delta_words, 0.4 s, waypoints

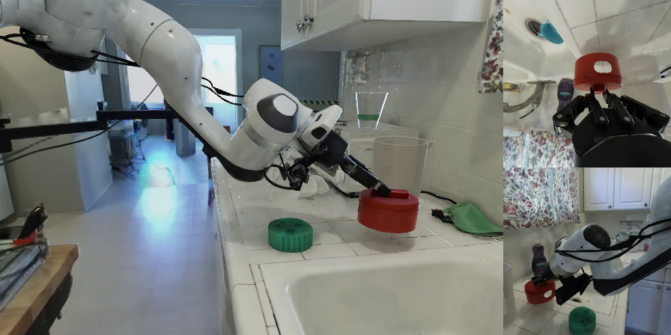R 275 227 669, 80 58 -15, 15 5 99, 27. Camera 352, 0 26 97, 100 1 0

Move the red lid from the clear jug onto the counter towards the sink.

R right 18 down 42 away 3 tipaway 2 cw 1 tipright 2 close 27
